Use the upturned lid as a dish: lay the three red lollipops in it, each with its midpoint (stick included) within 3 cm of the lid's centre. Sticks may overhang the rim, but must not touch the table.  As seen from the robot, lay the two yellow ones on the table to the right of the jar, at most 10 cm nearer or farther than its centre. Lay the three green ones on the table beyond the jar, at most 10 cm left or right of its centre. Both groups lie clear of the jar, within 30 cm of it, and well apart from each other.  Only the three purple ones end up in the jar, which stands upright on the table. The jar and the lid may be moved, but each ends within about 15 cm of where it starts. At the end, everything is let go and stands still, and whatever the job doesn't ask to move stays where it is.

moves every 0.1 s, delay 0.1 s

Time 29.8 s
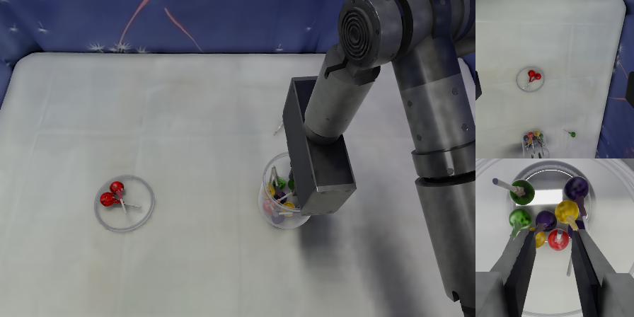C564 R529626303499600499510499401020e569585245 L413546293501596528496472596080e432435203

R504512501
R502509500
R500507499
R500503500500500499480
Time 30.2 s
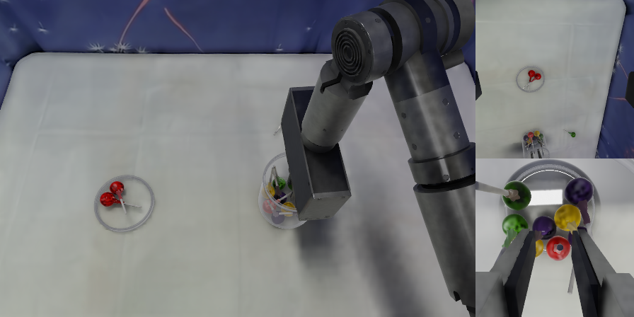C564 R530629303500600499510499401020e572586246 L413546293501596528496472596080e432435203

R500501500500500499480e505499504
Re505500504
R502500501
hold
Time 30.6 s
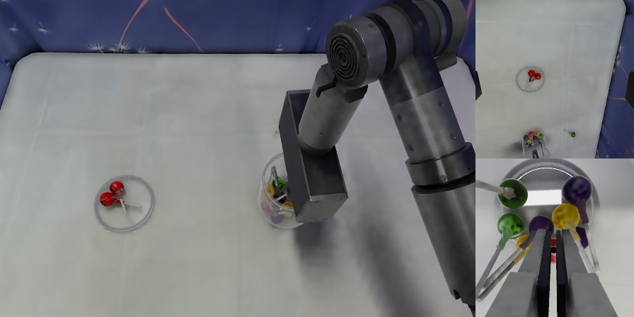C564 R529630303500600499510499401003e573586246 L413546293501596528496472596080e432435203

hold
hold
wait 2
R501492501500500500506
R502484502
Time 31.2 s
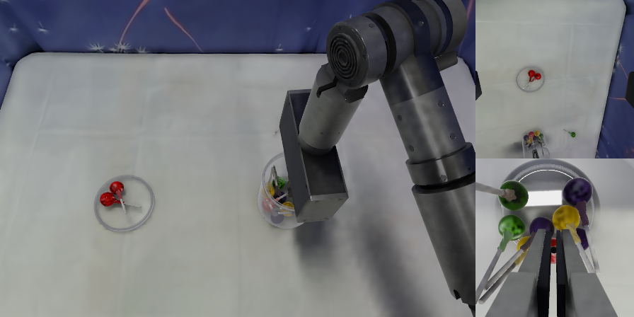C564 R530630303501600499510499401003e572585247 L413546293501596528496472596080e432435203

R503471503
R503460505
R502453505
R501450504
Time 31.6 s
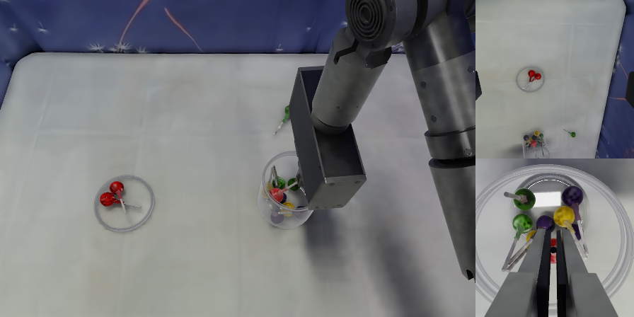C564 R532617304501600498510498400003e572581251 L413546293501596528496472596080e432435203

R499456504
R499461502
R499478501
R499492502
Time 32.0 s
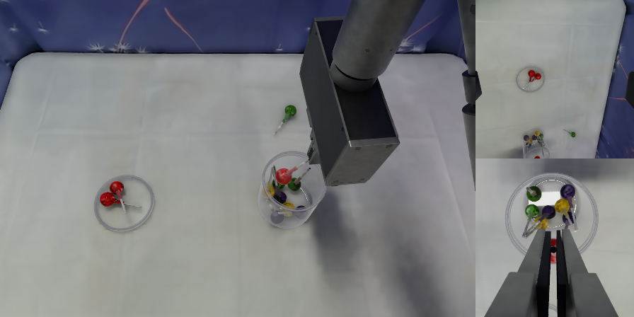C564 R532599305501600500510500400003e570572256 L413546293501596528496472596080e432435203

hold
hold
hold
R486501500500497503509
R473502500501494505500
